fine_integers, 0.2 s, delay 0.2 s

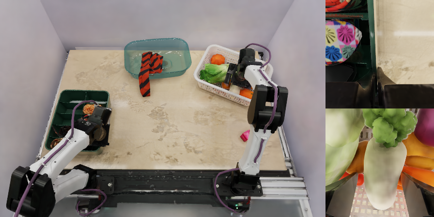R 485 -360 62, 45 -15 -88, -31 -95 1, 74. L 172 270 65, 33 10 -94, -3 -99 -12, 3. Camera -154 6 977, 48 0 -88, 1 -100 0
48542,-36005,6241,29336,-4552,7324,7360,17194,27043,6522,-29883,737,-4974,256

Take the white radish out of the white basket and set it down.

48594,-35995,6390,29352,-4550,7278,3706,17285,27032,6548,-29881,705,-5014,2448
